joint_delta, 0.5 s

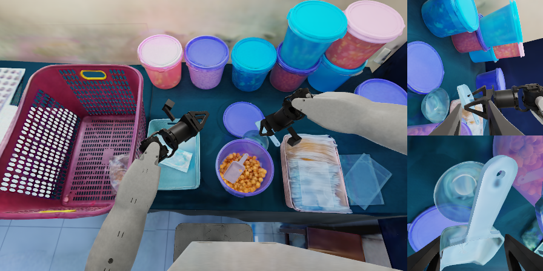R joints -59 -51 94 90 84 53 10, 521 -187 167, -3 27 -96, -49 83 25, 61. L joints -13 16 -11 -113 84 34 -11, 504 65 307, 69 -67 -27, -5 -42 91, 26. Torso joints -88. Base. Head 0 66. Camera 166 61 896, 41 1 -91, 1 -100 0

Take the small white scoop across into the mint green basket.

R480471487547362453564495 L503509490495524488477501 E500500
